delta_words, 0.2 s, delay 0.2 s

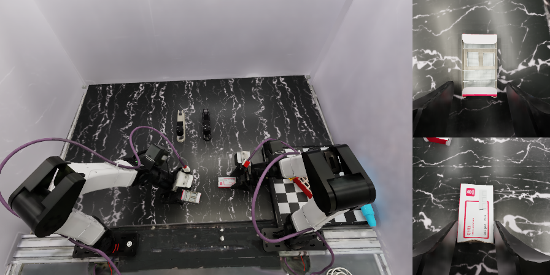R 79 813 338, -92 39 -2, -1 2 100, 40. L -98 813 289, 74 65 -16, -19 -2 -98, 61. Camera 835, -2 84 55, 100 2 0

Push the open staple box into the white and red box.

R right 0 tipaway 0 close 5 L close 15
